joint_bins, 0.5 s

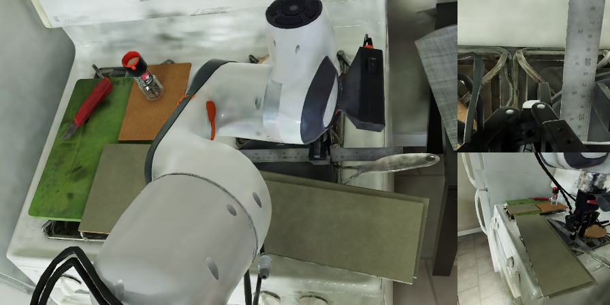R joints -17 11 -2 -112 1 123 -100, 564 -192 95, 0 1 -100, -98 19 0, 41. Camera 109 -230 901, 50 22 -84, -5 -96 -28

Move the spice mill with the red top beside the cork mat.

132 117 129 142 127 104 135 117
